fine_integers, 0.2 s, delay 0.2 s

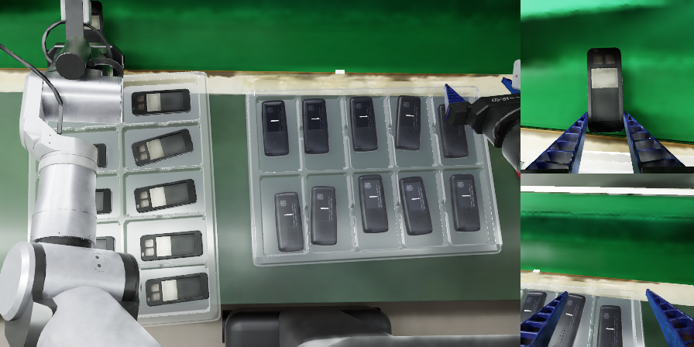R 438 -223 124, 80 11 -59, 13 -99 -1, 103. L 537 460 35, 66 17 -73, 8 -98 -16, 47. Camera 144 196 862, 18 -6 -98, -1 -100 6
43846,-22312,12411,-27361,-1736,-13932,10340,53717,46020,3515,-27717,-319,-10545,4693

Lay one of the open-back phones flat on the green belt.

43846,-22312,12410,-27361,-1737,-13932,10340,54524,46582,2275,-27780,870,-10665,4250
